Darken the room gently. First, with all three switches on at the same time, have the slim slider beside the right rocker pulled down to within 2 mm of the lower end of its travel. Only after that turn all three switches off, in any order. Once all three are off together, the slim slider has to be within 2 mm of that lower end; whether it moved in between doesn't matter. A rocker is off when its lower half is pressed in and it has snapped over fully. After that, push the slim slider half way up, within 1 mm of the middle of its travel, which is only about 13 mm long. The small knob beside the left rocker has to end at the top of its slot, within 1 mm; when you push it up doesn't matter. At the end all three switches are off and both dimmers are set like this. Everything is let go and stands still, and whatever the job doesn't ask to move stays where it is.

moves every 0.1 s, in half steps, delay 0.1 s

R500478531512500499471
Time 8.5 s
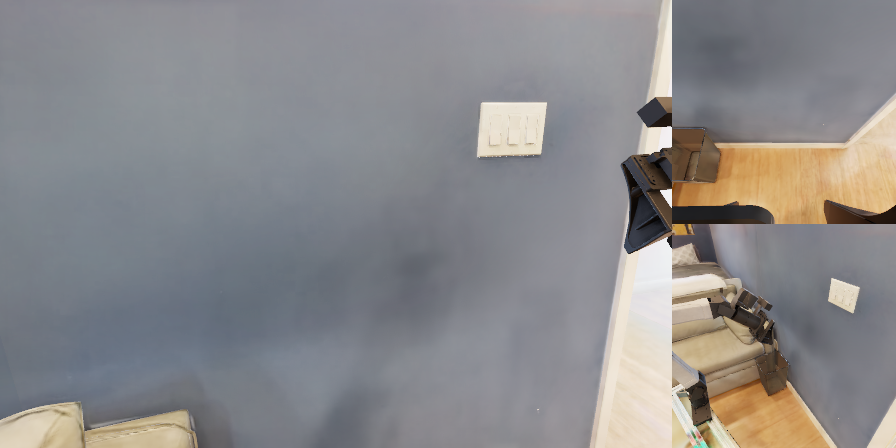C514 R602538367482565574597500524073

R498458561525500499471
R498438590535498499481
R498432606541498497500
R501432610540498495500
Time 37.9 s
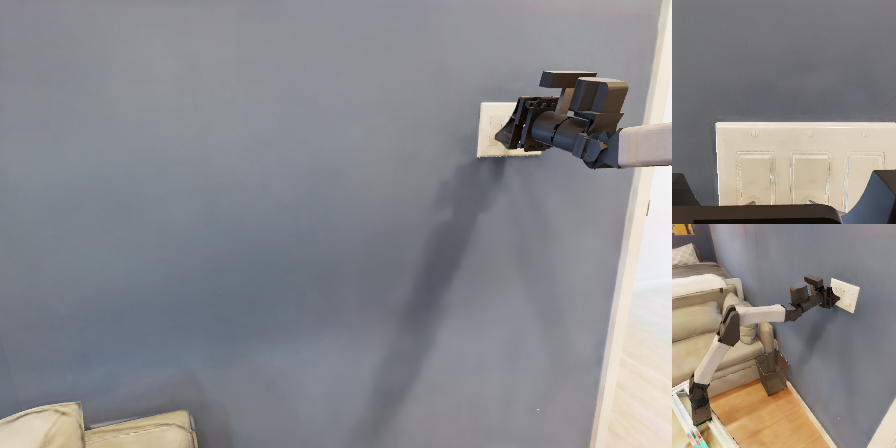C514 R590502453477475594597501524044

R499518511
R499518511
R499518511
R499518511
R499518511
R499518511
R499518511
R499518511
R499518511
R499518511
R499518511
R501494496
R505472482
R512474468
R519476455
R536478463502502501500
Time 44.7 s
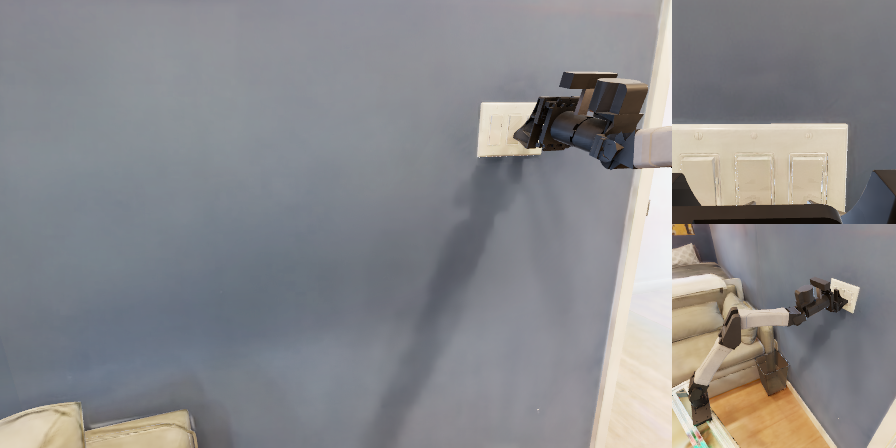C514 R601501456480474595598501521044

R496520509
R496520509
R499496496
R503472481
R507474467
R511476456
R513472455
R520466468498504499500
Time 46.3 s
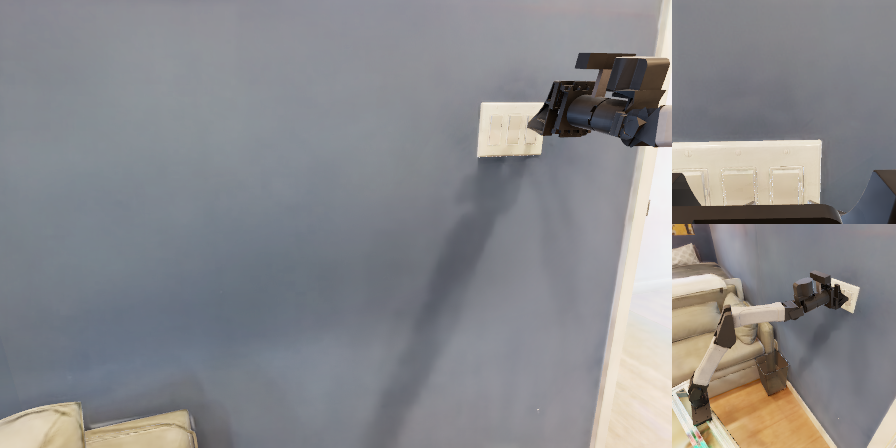C514 R607495452482479596598501518044

R501526510491502498500
R502526506491502498500
R502520506493502498500
R501514504
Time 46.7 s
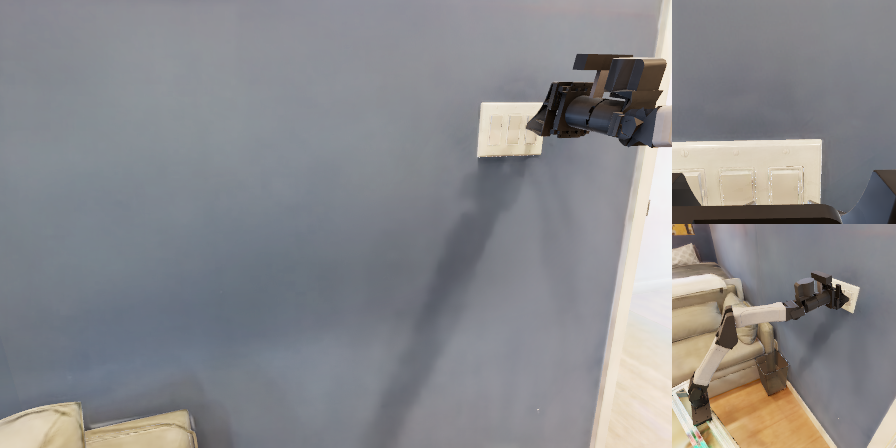C514 R606497453482480596598501518044

R501514504
R501512502
R501510502
R501506502
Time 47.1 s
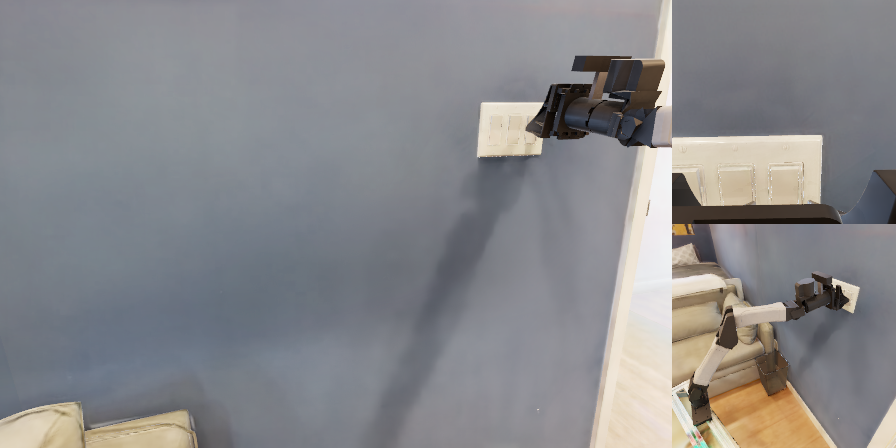C514 R607498453482482597598501518044

hold
hold
hold
R502496499
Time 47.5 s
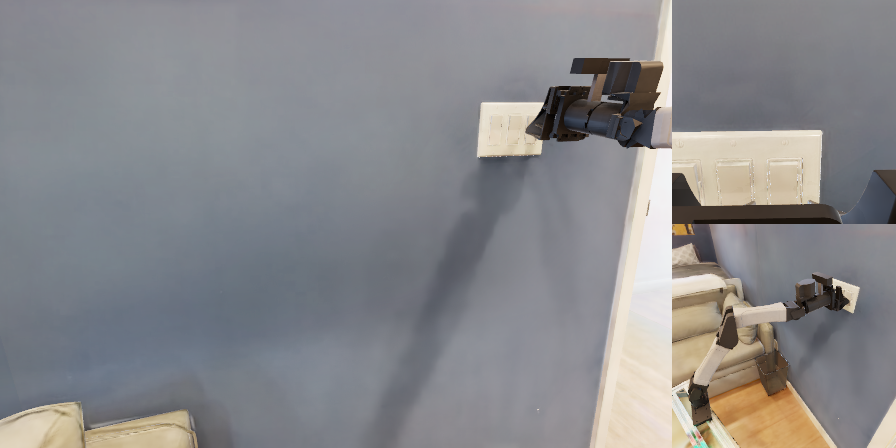C514 R607499454482483597598501518044

R502496499
R502496499
R499496498
R499496498
R499496498
R500486508504500501500
R497476519506500500500
R499480519506500500500
R499498511
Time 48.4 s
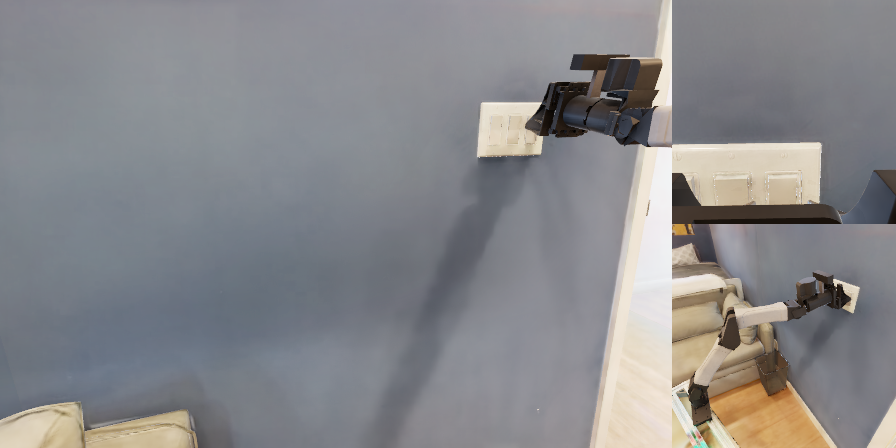C514 R607494456483478596598500518044

R501516504
R499518502
R499518502
R499518502
R500522506
R500526508
R501530510494500500500
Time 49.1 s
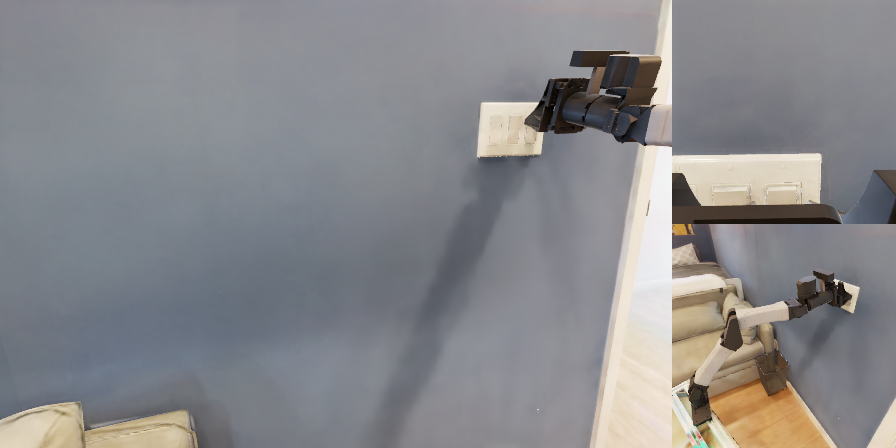C514 R607494456483478596598500518044

R501534510494500500500
R499532511494500500500
R498530509494500500500
R498528509
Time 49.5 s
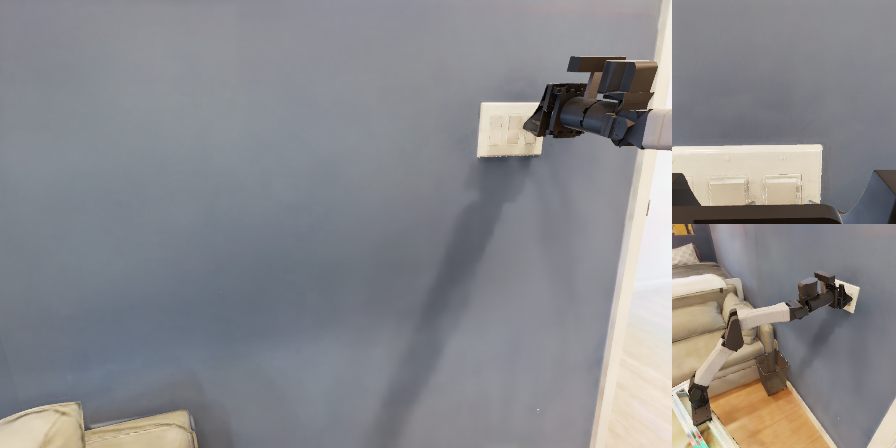C514 R607497457483480596598500518044

R500526508
R500526508
R500526508496500499500
R500526506
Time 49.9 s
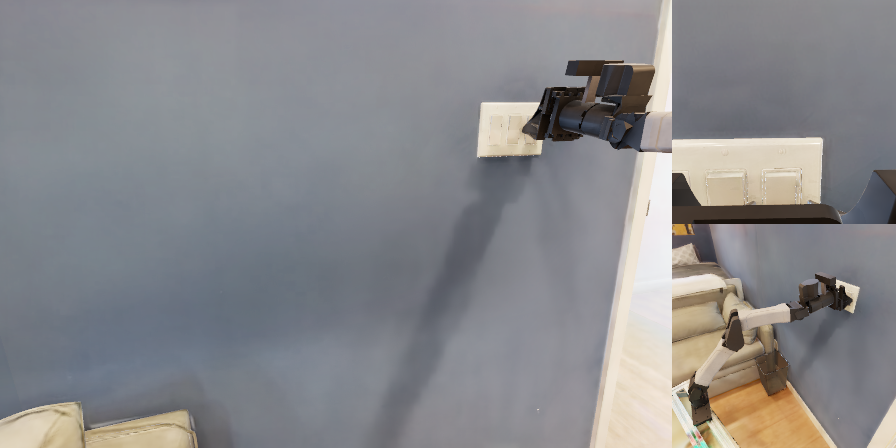C514 R607499457483481597598500518044

R500526506
R498526507
R498526507
R500526506
R500524508
R500524508
R500526508
R502524508
R502524508
R502524508
R500524506
R500524506
R499512504
R501500504
R501500504496500501495
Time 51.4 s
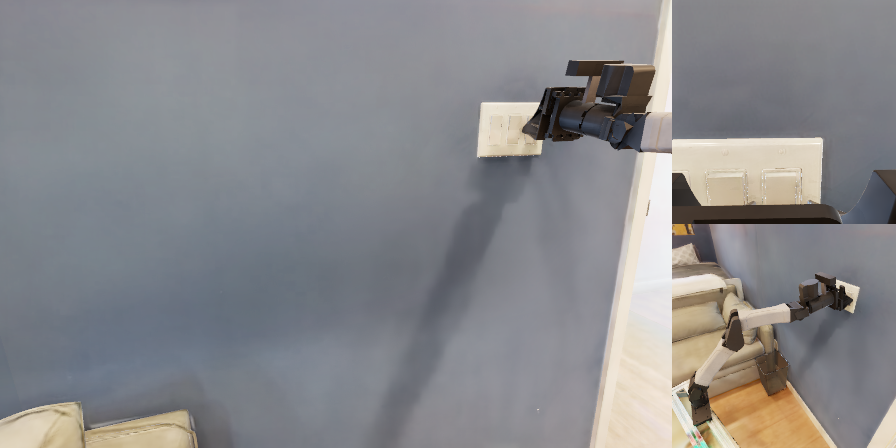C514 R607499457482481597598500518044

R503500503498502501495
R501500504500502500495
R503500503500502500492
R505500503500502500495
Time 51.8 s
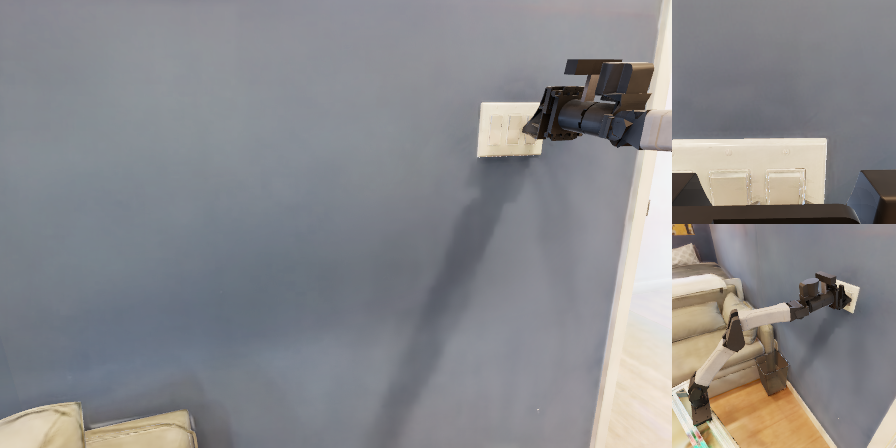C514 R606499457481482597598500519036

R505500503500504500492
R501498502501502502492
R502498501500502500492
R505498503500502500492
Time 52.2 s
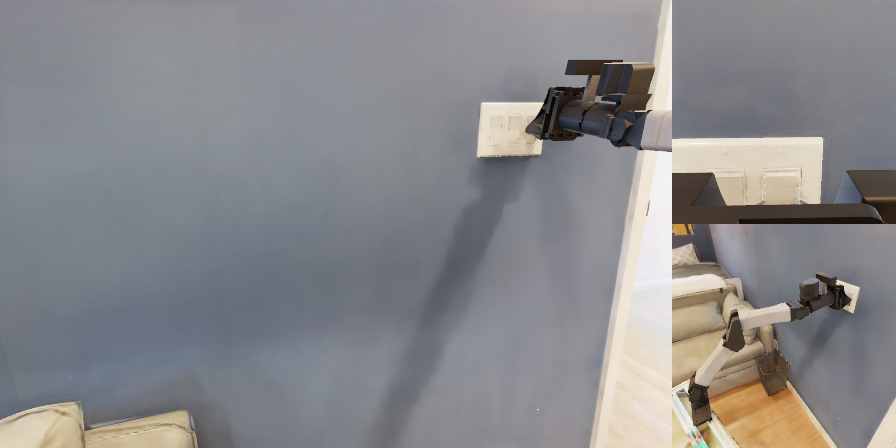C514 R607499458482482597598500518027

R503498503500502500495
R502498501501502502495
R501496502506502486506
R501494504510502470500
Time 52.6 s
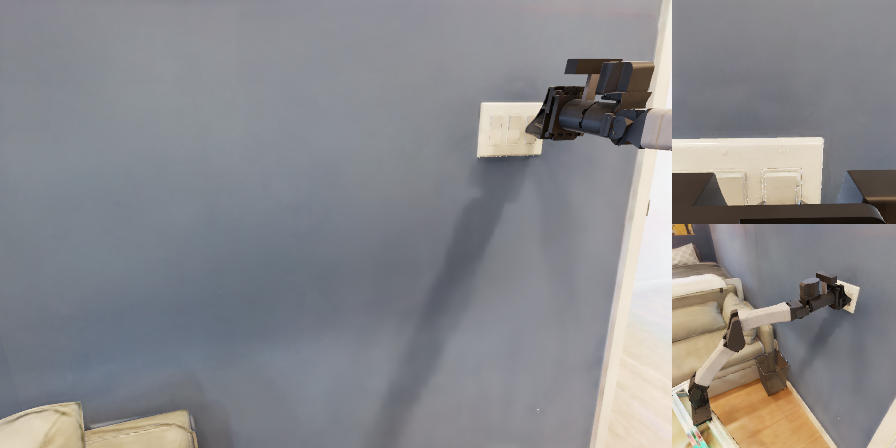C514 R607499458482483597598500518027

R501492504513502457500
R501492504515502448500
R501494504514502459500
R501494504510502470500
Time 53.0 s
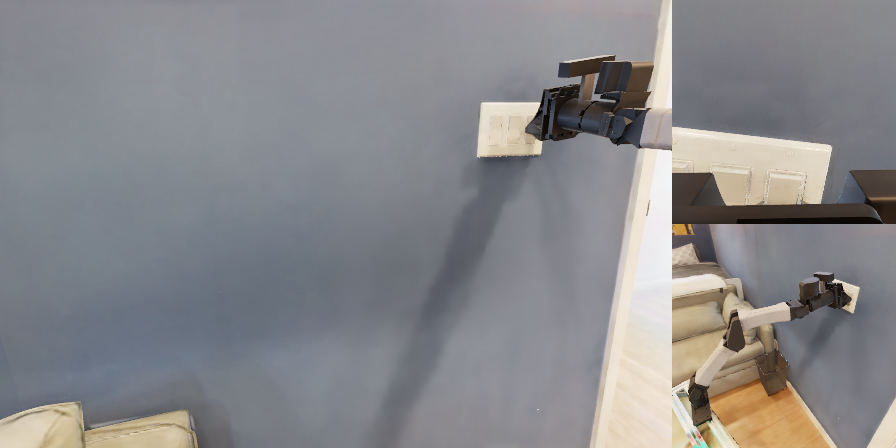C514 R606498457479483596597482518028

R501496504507502481500
R501496504506502486506
R501496504508502490500
R501498504506502490500
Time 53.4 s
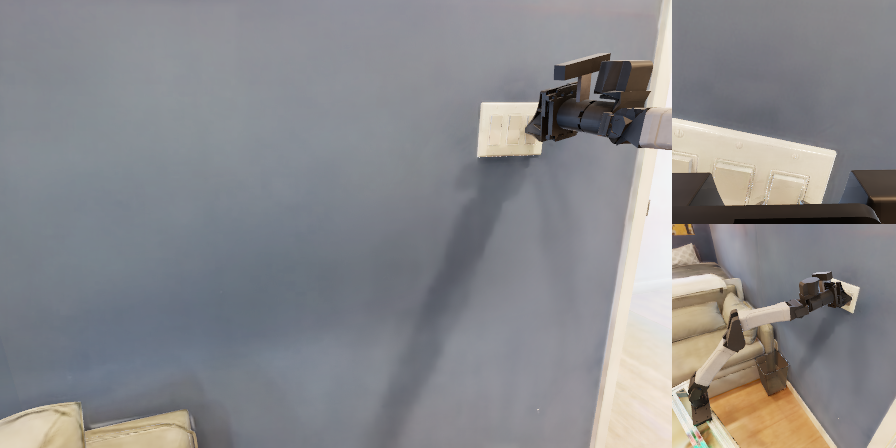C514 R606498457478483596596478518029

R501498504506502492500
R501498504506502492500
R501498504506502492500
R501498504506502492500
R501498504506502492500
R501498504506502492500
R501498504506502492500
R501498504505502496500
R503498503504502501500
R506486490504502501514
R509472479504502501510
R509474464504500501507
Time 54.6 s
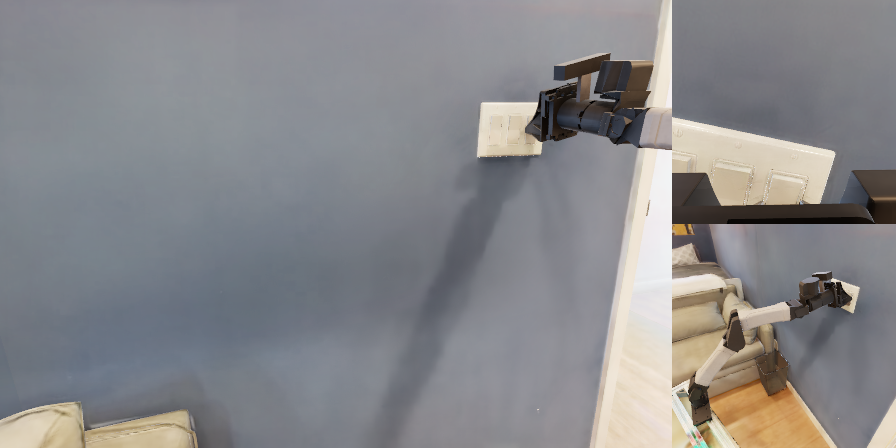C514 R608498458480482596596477515043

R501476450
R509478442504498501507
R506450438515498500508
R508426440523498502505
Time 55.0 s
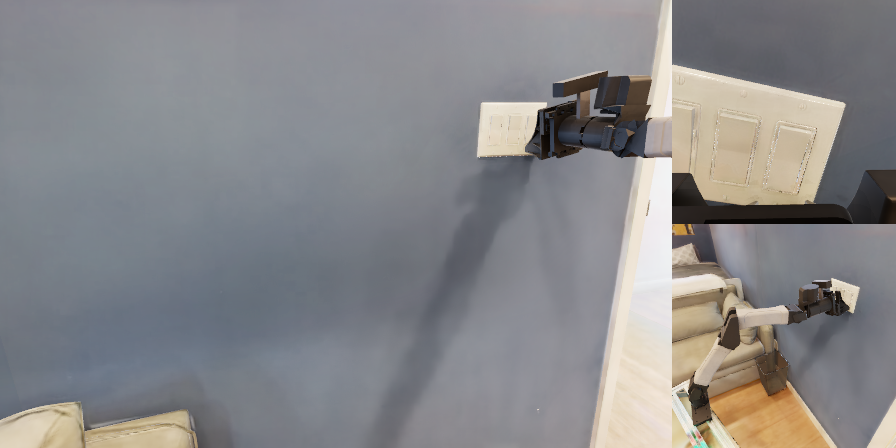C514 R608511454480493598596479519046

R510410445527498501500
R509408450527498501500
R508414454525496501500
R505424457523496502500
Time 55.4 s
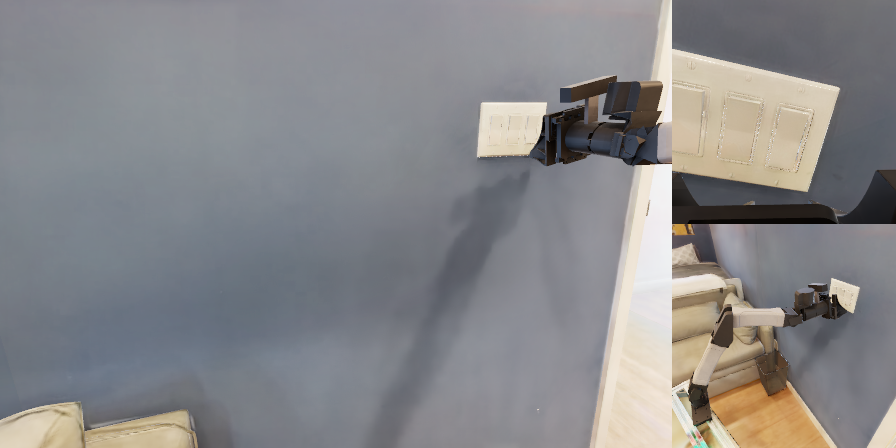C514 R609510450480491598596479517046

R505430459521496500500
R503432460519496501500
R502430460519496501500
R500422463521496500500
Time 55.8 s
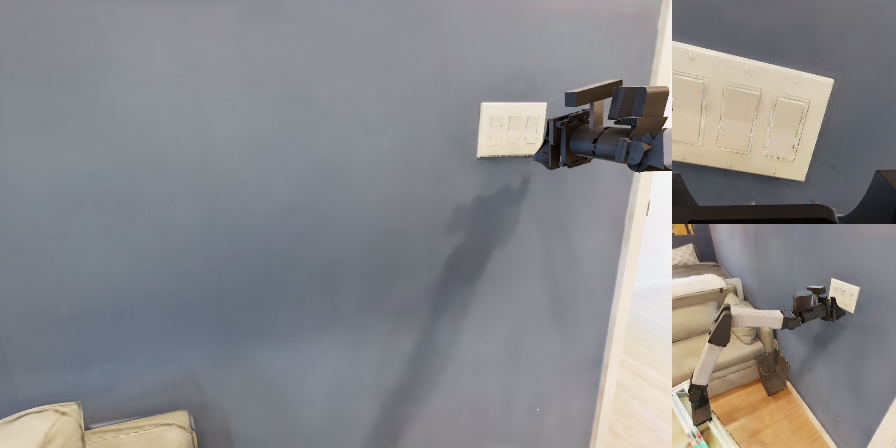C514 R610513449481491598596479517046

R501416465521496500500
R499414467521496500500
R500416469519496501500
R500420469519496501500
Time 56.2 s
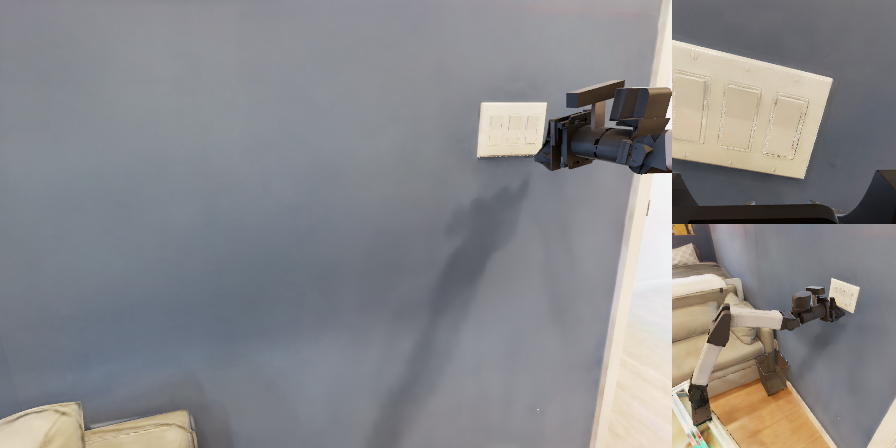C514 R610512449481490598596478517046

R500422469519496501500
R498426471517496502500
R496438478515496500500
R495466489508496500500
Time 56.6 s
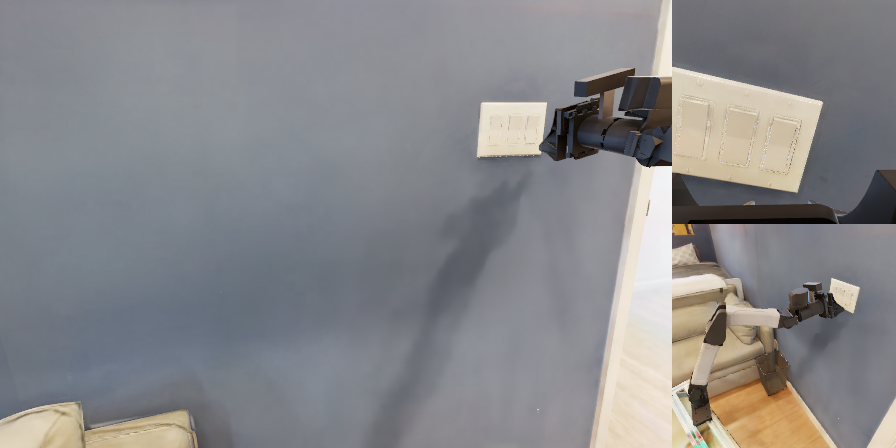C514 R611503445480482596596477516046

R496498499
R498520507
R500526506494500502500
R502524508494502502500
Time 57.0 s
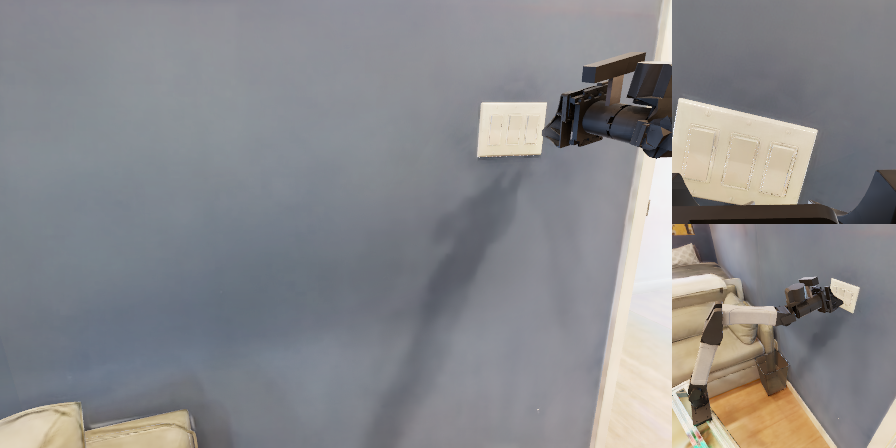C514 R610499444479479595596476516046

R502524508494502502500
R502522508494502502500
R500522506494500502500
R500520506
R500520506
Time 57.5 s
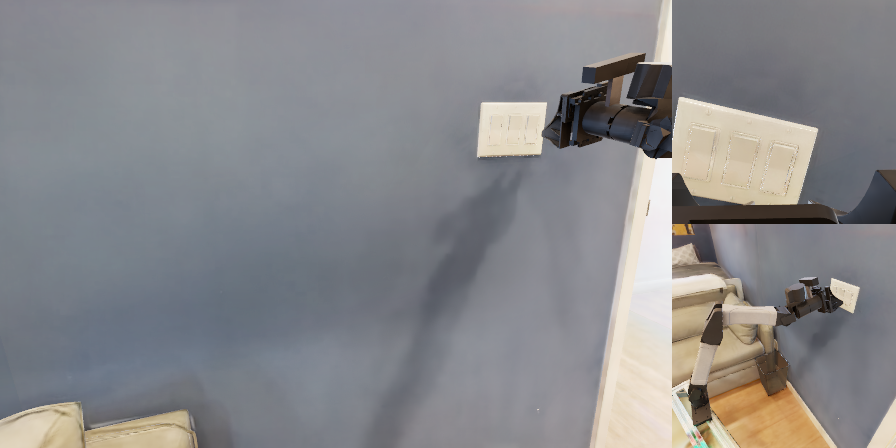C514 R610499444479479595596477516046

R500520506
R502518506
R501510502
hold
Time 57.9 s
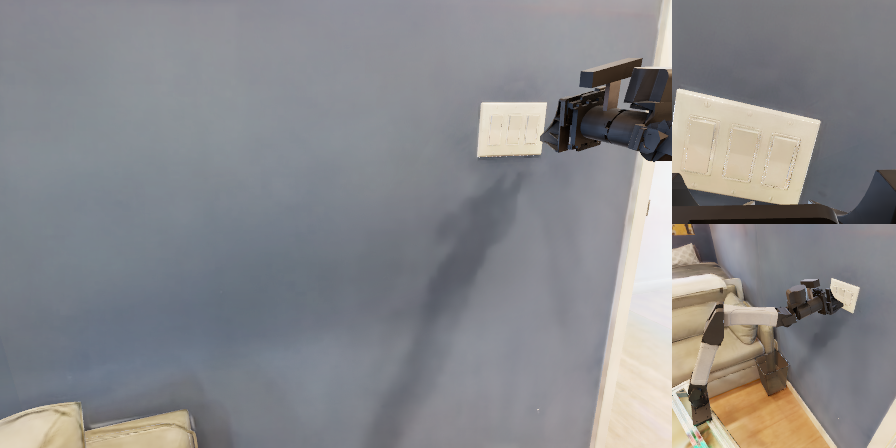C514 R610502445479481596596478517046

R501496498
R501496498
R501496498
R501494498
R499494498
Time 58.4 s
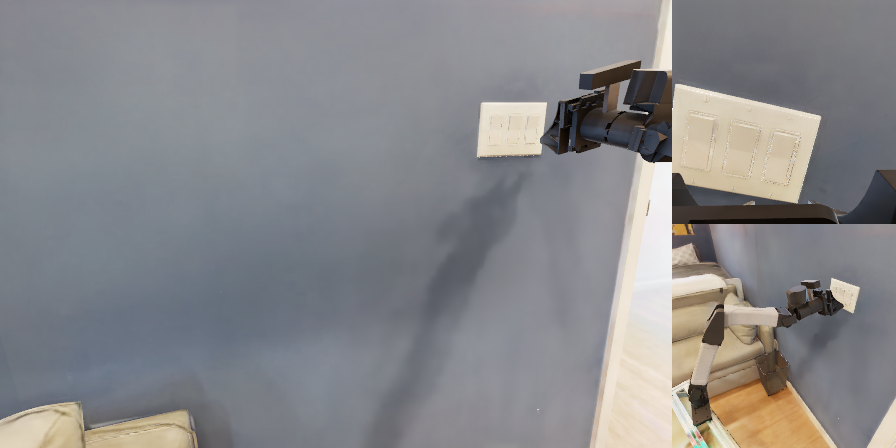C514 R610503445479482596596478517046

R499492498
R499492498
R499492498
R499492498
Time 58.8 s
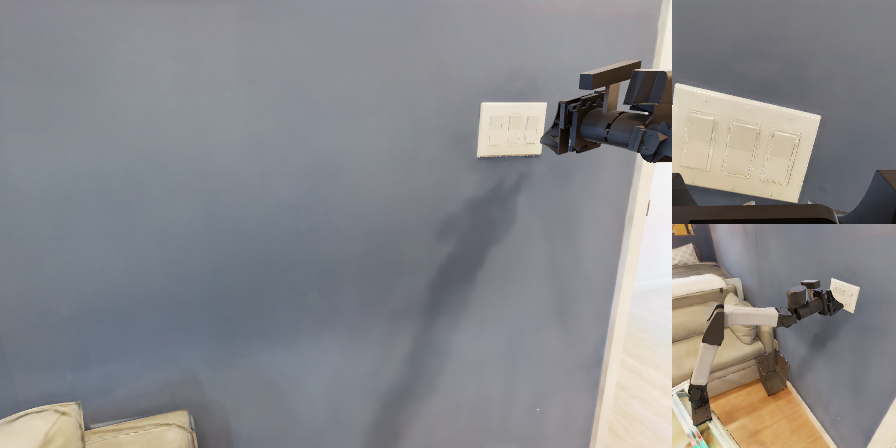C514 R610503445479482596596478517046

R499492498
R499492498
R499492498
R499494498
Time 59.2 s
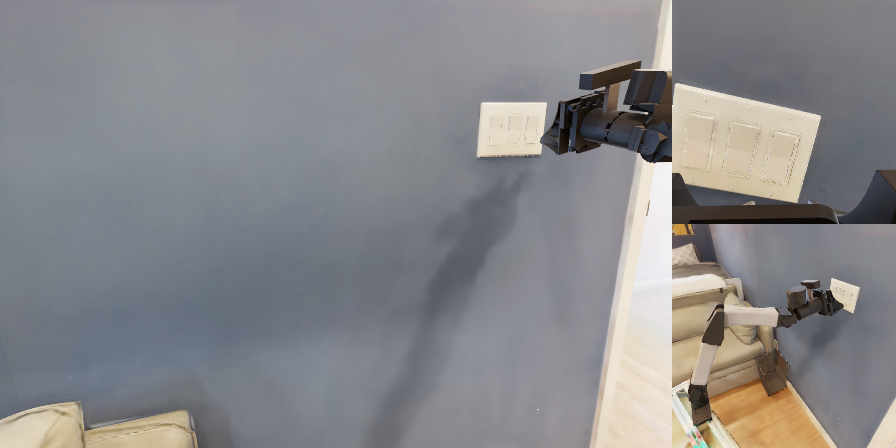C514 R610503445479482596596478517046

R499494498
R499494498
R499494498
R499494498
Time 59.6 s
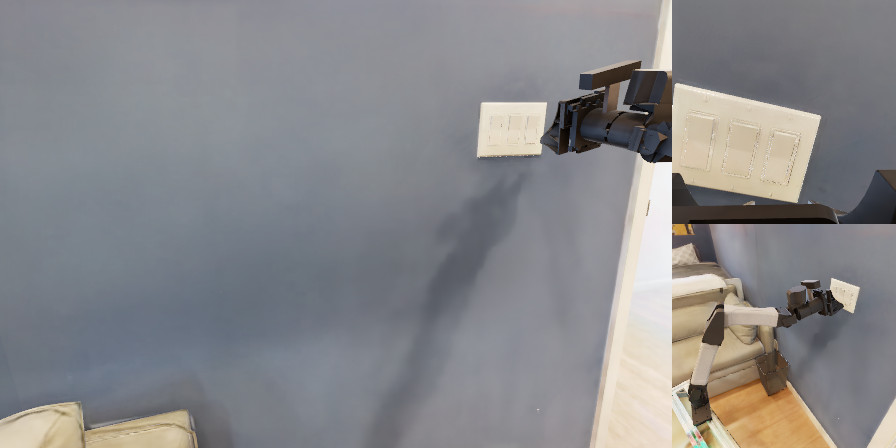C514 R610503445479482596596478517046

R499494498
R499494498
done
